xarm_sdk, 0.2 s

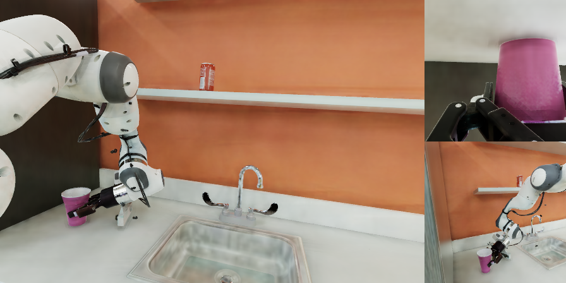R 516 329 50, -35 86 -37, -93 -38 -1, 74. Camera -95 -344 450, 96 25 -15, 26 -96 6
arm.set_servo_cartesian([516.0, 328.7, 49.6, -179.0, 68.0, -66.9])
arm.set_gripper_position(721)

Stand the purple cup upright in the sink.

arm.set_servo_cartesian([514.2, 328.2, 84.6, -180.1, 67.9, -67.9])
arm.set_gripper_position(725)
